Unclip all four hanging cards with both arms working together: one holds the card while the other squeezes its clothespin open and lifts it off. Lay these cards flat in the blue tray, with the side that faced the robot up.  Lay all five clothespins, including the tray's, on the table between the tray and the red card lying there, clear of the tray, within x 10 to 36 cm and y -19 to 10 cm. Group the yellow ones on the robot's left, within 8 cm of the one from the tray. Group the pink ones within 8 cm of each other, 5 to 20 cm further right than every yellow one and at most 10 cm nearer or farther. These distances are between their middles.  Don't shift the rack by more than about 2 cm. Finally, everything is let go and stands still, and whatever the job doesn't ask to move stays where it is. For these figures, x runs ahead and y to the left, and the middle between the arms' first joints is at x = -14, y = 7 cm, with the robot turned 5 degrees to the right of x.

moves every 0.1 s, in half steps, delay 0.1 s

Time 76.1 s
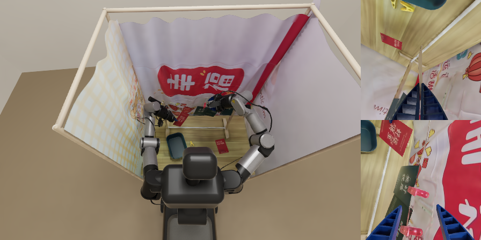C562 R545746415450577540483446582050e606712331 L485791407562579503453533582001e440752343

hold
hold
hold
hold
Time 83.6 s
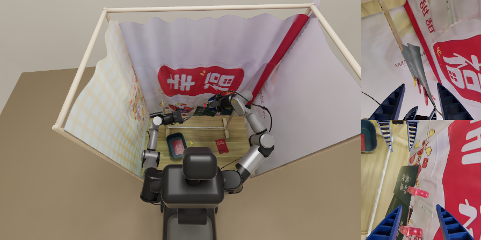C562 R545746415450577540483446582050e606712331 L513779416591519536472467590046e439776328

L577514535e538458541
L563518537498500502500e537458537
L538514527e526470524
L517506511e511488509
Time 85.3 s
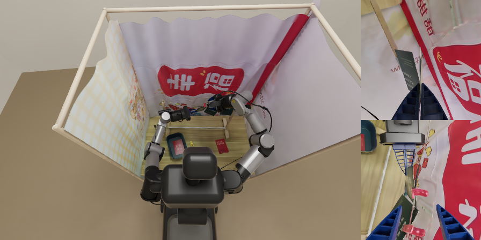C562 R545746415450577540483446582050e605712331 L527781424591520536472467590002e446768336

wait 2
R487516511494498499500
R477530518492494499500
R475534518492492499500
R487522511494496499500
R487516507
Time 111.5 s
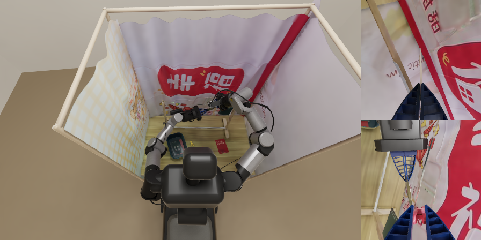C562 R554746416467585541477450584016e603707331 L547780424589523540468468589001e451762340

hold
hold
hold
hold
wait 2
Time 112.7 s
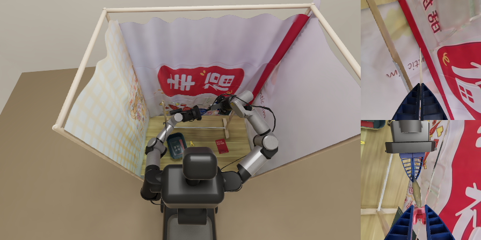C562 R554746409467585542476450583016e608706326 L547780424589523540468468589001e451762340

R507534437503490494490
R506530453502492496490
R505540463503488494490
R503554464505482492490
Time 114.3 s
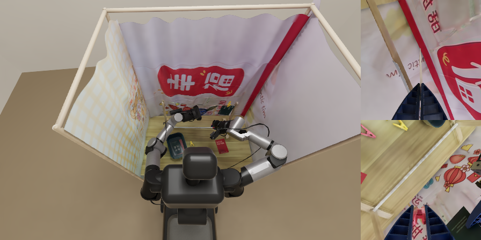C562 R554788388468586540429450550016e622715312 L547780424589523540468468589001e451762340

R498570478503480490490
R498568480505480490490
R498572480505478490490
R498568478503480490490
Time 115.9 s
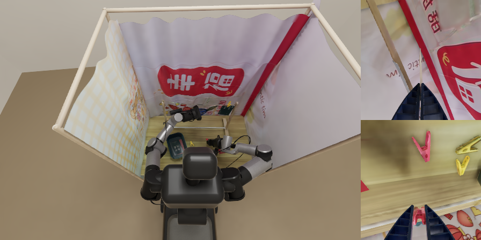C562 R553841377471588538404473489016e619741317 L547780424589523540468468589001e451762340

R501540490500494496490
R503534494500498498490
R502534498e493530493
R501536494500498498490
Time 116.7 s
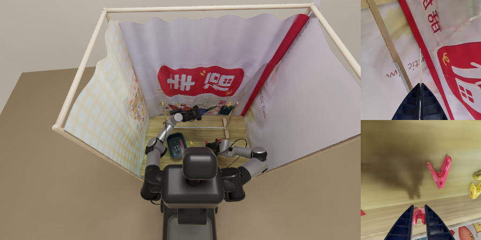C562 R553855376471588538404476483016e616751316 L547780424589523540468468589001e451762340

R502516498
R502516498
R502516496500498498490
R502510496
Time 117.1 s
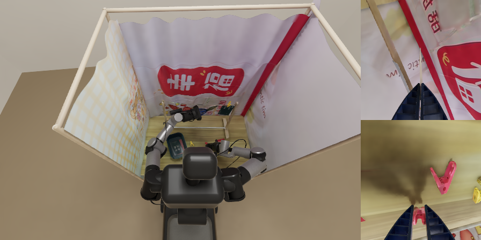C562 R553858375471588538404476483016e615753316 L547780424589523540468468589001e451762340

R500504498500500500531
R502502498500500500531
R502502500500500500523
R502502500500500500505
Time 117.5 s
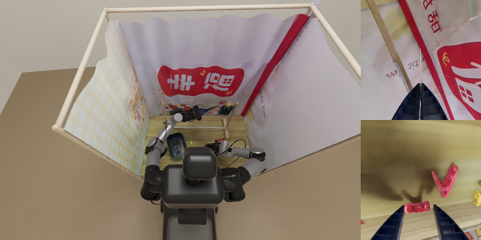C562 R553859375471588537404477482043e615754316 L547780424589523540468468589001e451762340

hold
hold
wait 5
R511458493498504502500
R521418486498508502500
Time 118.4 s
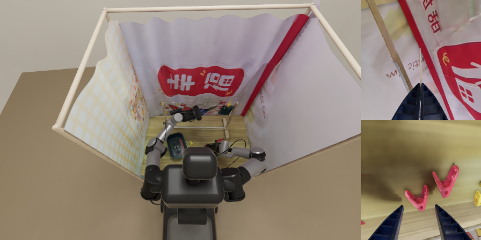C562 R553858374471588537404476483045e616752316 L547780424589523540468468589001e451762340

R529400506499518506500
R525402516495526512500
R532404527495530512500
R531404529495532512500
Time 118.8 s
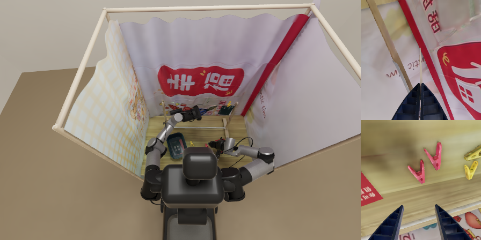C562 R559840374472588537405470499045e622739312 L547780424589523540468468589001e451762340

R533404531495532514500
R531404531495532514500
R533404533497532512500
R531402531497532512500
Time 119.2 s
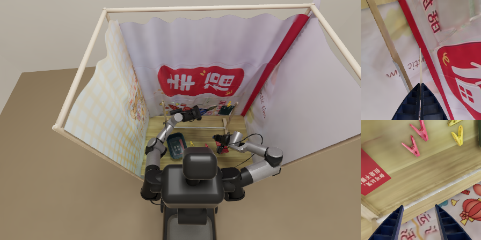C562 R566822379472588539411461523045e625726308 L547780424589523540468468589001e451762340

R533404529495532512505
R533404529495532514505
R535402533495532514500
R535402533495532512500
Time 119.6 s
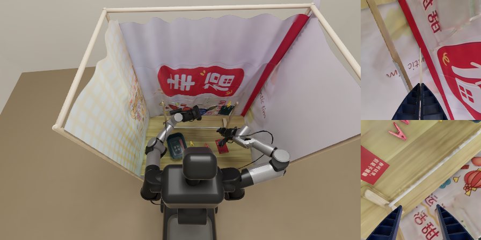C562 R573804384472587541424454546050e626716303 L547780424589523540468468589001e451762340

R533402533497534512500
R533404531495534512500
R533404529495532512500
R533402531495532514500
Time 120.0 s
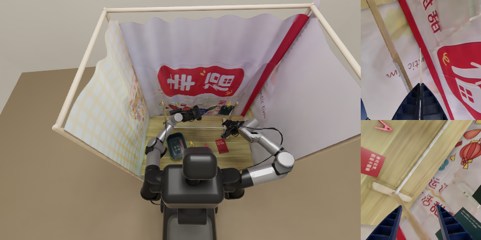C562 R580785389475587542442451566050e626711300 L547780424589523540468468589001e451762340

R529404536495530512500
R526404540497528512500
R514406547499522512500e489514539
R512408551499520508500e483518554
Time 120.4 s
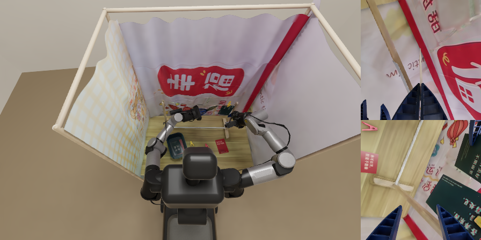C562 R586767396477587543462451578050e624709303 L547780424589523540468468589001e451762340

R505414558499516508500
R500414564501510508500
R492414571501506506500
R488414575
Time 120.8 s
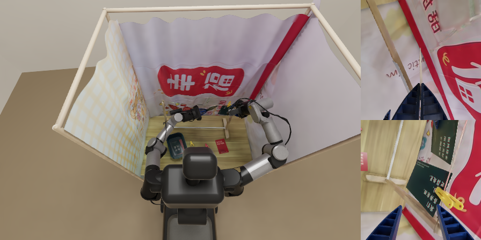C562 R589750408478587544472451583050e618711316 L547780424589523540468468589001e451762340

R486446545
R491478515
hold
hold
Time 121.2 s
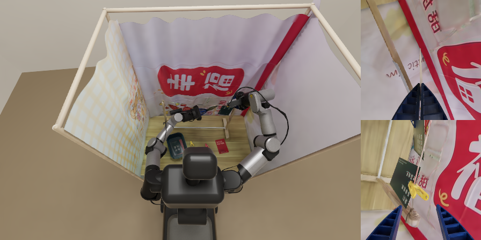C562 R588742416477586545474450583050e610708326 L547780424589523540468468589001e451762340

R496498498
hold
L496502498500502502500e498498502
L487508493497506506500e492490505
L473516486491510513500e485480509
L458524482488514521500e477472512
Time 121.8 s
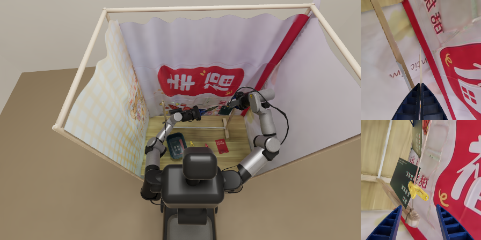C562 R587742415477587545474450583050e610708326 L546781422589527536472469591001e450761340

L440528477486516527500e473464512
L422528475482514530499e467458513
L405528472479514532499e465452513
L391522469475512534500e467448511
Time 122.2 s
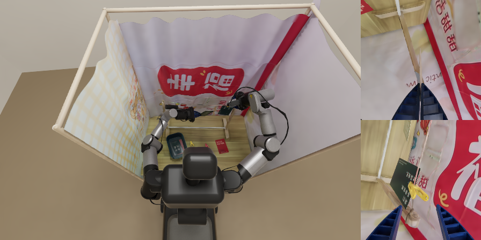C562 R587742415477587545474450583050e610708326 L532787416585547521489477597001e444753343

L381512468473508534500e464448507
L375502467475504534500e464448505
L379494468477502532499e466452501
L391490467478500528500e474456500
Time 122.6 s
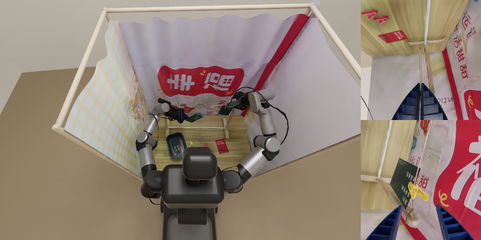C562 R587742415477587545474450583050e610708326 L507789408572570504498496600001e437743344

L407486472480498522500e478464498
L428488478485498517500e484474497
L459490487491498511500e490484499
L484496495e494494499
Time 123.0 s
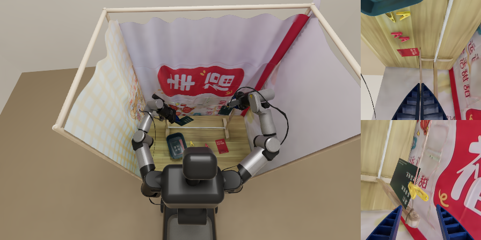C562 R587742415477587545474450583050e610708326 L490787403561579495497508600001e433736344

L496500498
hold
hold
hold
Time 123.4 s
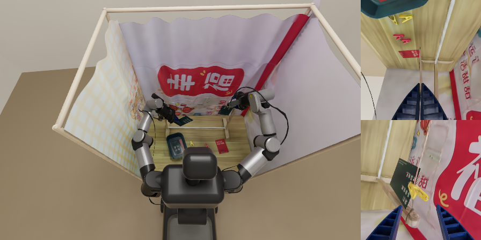C562 R587742415477587545474450583050e610708326 L489786402560580494497509600001e433736344

hold
L499516494500504504500e500506500
L502554480505520516500e512512503
L505604459509542533500e529522506
L499638440512560545500e545532508
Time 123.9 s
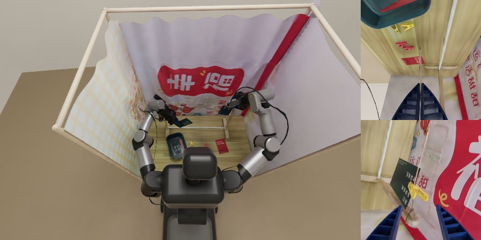C562 R587742415477587545474450583050e610708326 L489794400552585491507506600001e435737344

L490650427513578553500e551538506
L477652424511590555500e560540503
L472638428509598553500e564540500
L465616441506600552500e562540495
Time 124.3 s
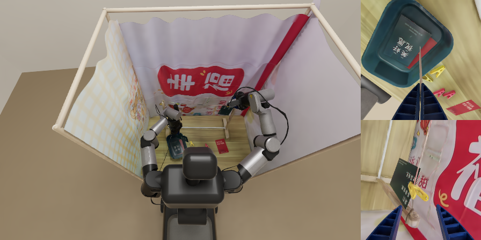C562 R587742415477587545474450583050e610708326 L485825386507598482560510579001e446745345

L468592455502596546500e558536493
L477568468499584538499e549530492
L484546479500564528500e535522491
L491526489499538516500e520514494
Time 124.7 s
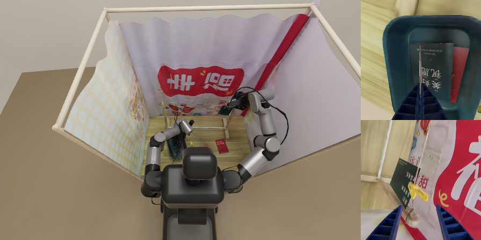C562 R587742415477587545474450583050e610708326 L479842378468594494590533528001e456751344

L496510496499514506500e510506497
hold
hold
hold
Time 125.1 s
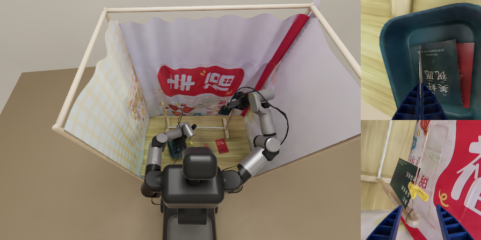C562 R587742415477587545474450583050e610708326 L478844377463593497591537518001e458753343

hold
L500500500500502500540
L500500500500500500540
L500498500500500500533
L500498500500500500514
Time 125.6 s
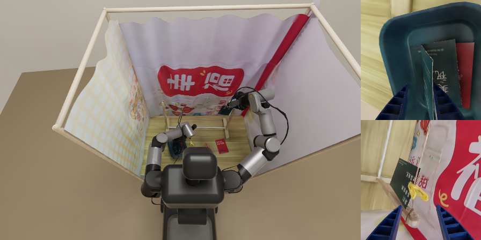C562 R587742415477587545474450583050e610708326 L478844377463593497591537517037e458753343

hold
hold
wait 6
L516486505e516494501
L545458510e542482500
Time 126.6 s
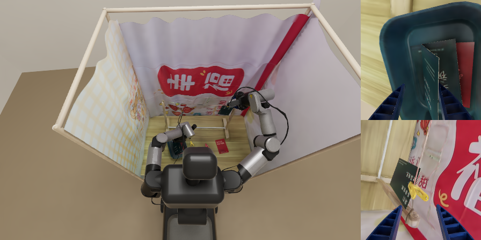C562 R587742415477587545474450583050e610708326 L479844377463593497591537517045e459752343

L555452511e548478500
L531474507e526486500
L506496501
hold
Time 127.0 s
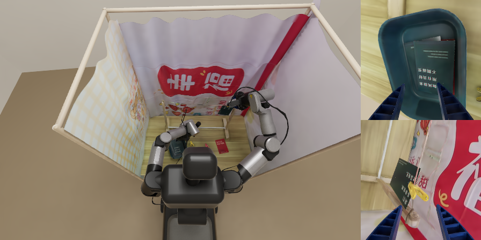C562 R587742415477587545474450583050e610708326 L486837378463593497591537517045e465749343

hold
hold
L500502502e500500500
L506502505504496498500e500500500
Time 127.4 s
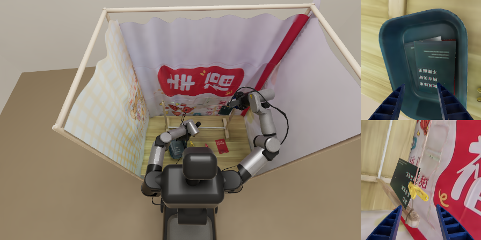C562 R587741415477587545474450583050e610708326 L486837378463593497591537517045e465749343

L515502513510492495500e496498500
L522502518513490491500e496498500
L528502524515486489500e494498503
L535502529519480484500e496500500
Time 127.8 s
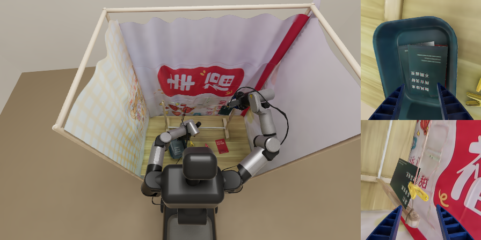C562 R587741415477587545474450583050e610708326 L489838381467594502591531526045e465749344

L543502532520478480500e494498501
L547500534520476478500e494498501
L551496538522472476500e496500500
L558492539522470472500e494500501
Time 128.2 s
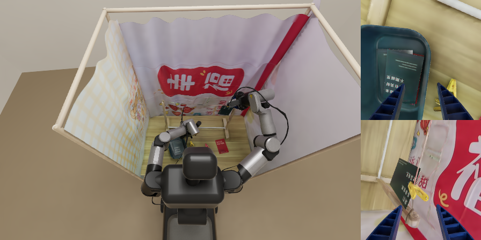C562 R587741415477587545474450583050e610708326 L499838388480597512588512546045e464749344

L564490541522468470500e494498501
L568484544521466466500e494498501
L572474544521466462500e492498503
L572466544519466460500e490498503
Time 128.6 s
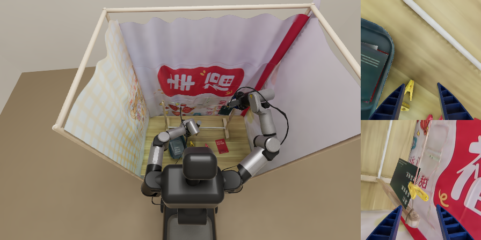C562 R587741415477587545474450583050e610708326 L513835397499597526573483567045e463748344

L574464542514466457500e492498501
L576456540512466455500e492498501
L574450538510466453500e492498501
L575444536508468451500e492498501
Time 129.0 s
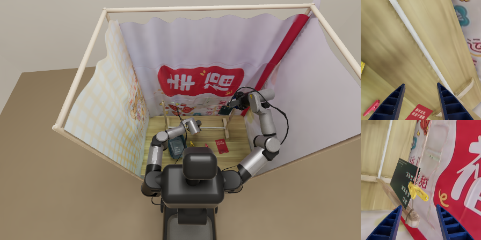C562 R587741415477587545474450583050e610708326 L529826407521590539542456579045e461748344

L569438532506470451500e492500501
L569432528502472450500e490500501
L566430522500476450500e492498501
L560426521498478450500e492498501
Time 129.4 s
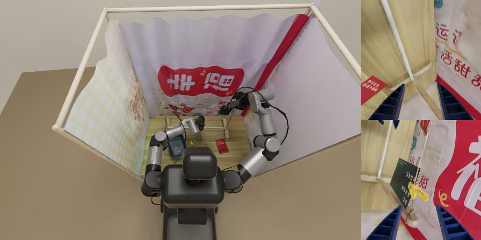C562 R587741415477587545474450583050e610708326 L545812413543576549504444583045e460747345

L556426515496482452500e492498501
L549426512494484454500e492498501
L545428508492486457500e494500501
L541430507492488458500e494500501
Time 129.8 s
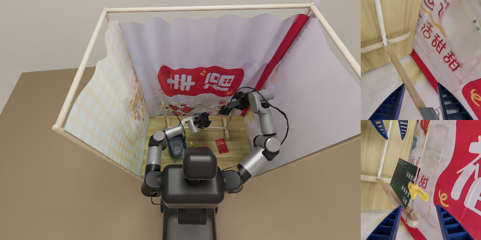C562 R587741415477587545474450583050e610708326 L557796416560559553474452584045e458747345

L534434503493492462500e494498501
L528442500491494467500e494498501
L522448500491496471500e494500501
L520454498494498476500e496500500
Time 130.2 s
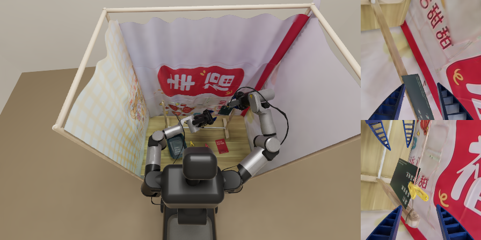C562 R587741415477587545474450583050e610708326 L564782416571545554457467584045e457746345

L514464499494496480500e496500500
L510474497497498486500e496500500
L504486498499500492500e496500500
L500496502e498502500
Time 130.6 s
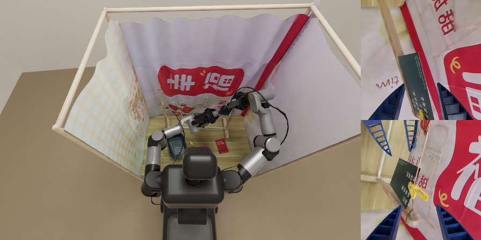C562 R587741415477587545474450583050e610708326 L567775416576537553453475584045e457746345

hold
L498504500
hold
hold
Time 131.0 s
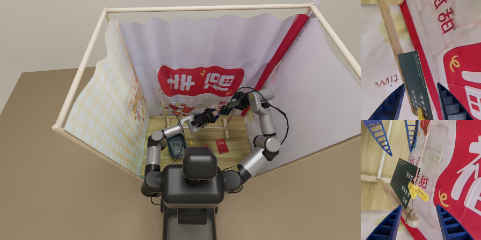C562 R587741415477587545474450583050e610708326 L567775416576536554452476584045e457746345

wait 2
L506506499498500500500e508492501
L522518502496502502500e526482502
L535522507496504502500e548470500
L532510521500502500500e554464497
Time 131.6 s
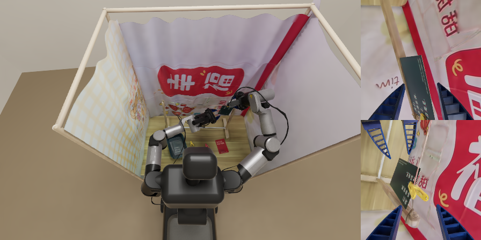C562 R587741415477587545474450583050e610708326 L570778416577538552453478586045e460744345

L521494532506498501500e550466496
L513486529508496501500e534476495
L507492511e516488499
hold
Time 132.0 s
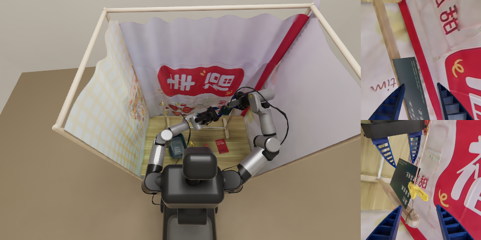C562 R587741415477587545474450583050e610708326 L574777421576537554452476584045e468739345

hold
hold
hold
hold
L500498500500500500460
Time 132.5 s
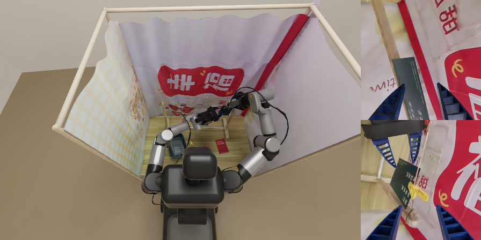C562 R587741415477587545474450583050e610708326 L574777421576537554452476584045e469738345

L500498500500500500460
L500500500500500500469
L500500500500500500489
hold
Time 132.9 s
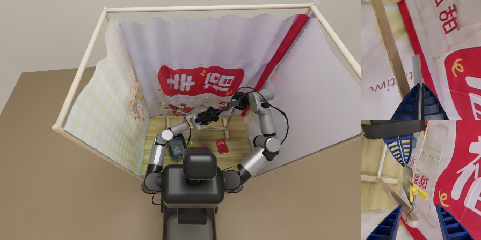C562 R587741415477587545474450583050e609708326 L574777421576537554452476584003e469738345

hold
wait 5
R497518506496496498500
R491530513492494497500
R489534513492494499500
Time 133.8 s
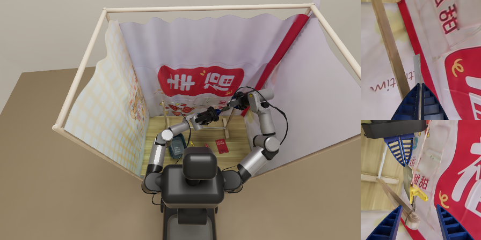C562 R587744416477587543472452583050e608708327 L574777421576537554452476584003e469738345

R495520508494496499500
R499518506
R497516506
R497516506e502490496
